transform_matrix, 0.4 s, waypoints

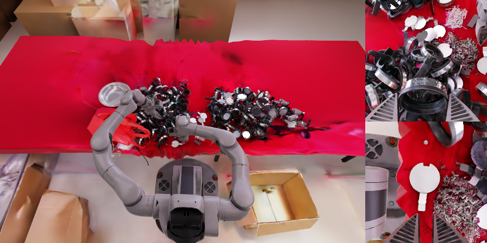R 539 40 56, 11 -1 -99, 99 9 10, 19. L 672 203 218, 27 -37 -89, -96 0 -30, 72. Camera -147 3 1425, 53 3 -85, 5 -100 0
right matrix: -0.093 0.990 0.105 0.539 0.995 0.094 -0.011 0.040 -0.021 0.104 -0.994 0.056; gripper: 0.019
left matrix: -0.112 -0.955 0.273 0.672 -0.931 0.004 -0.366 0.203 0.348 -0.295 -0.890 0.218; gripper: 0.072

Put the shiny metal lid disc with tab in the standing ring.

right matrix: -0.001 0.995 0.097 0.536 1.000 0.002 -0.009 0.052 -0.009 0.096 -0.995 0.056; gripper: 0.021
left matrix: -0.116 -0.952 0.283 0.675 -0.931 0.005 -0.365 0.203 0.346 -0.306 -0.887 0.224; gripper: 0.063
